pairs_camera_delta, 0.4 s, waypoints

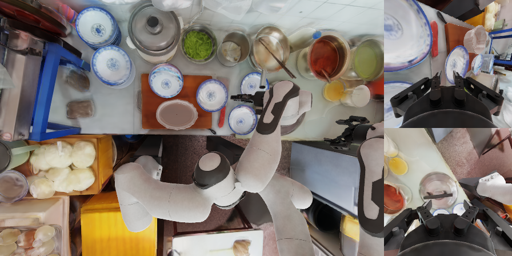R 596 14 716, -14 -9 99, -59 81 -2, 85. L 230 -156 886, -76 -14 64, -64 -3 -76, 32. Camera 969, 14 9 -99

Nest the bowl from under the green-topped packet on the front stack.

R: position x=+0 y=+0 z=+0 rotation rx=-0.1 ry=+0.1 rz=+0.0 | L: position x=-33 y=-10 z=+38 rotation rx=+0.3 ry=-0.1 rz=-0.6 grip=+1
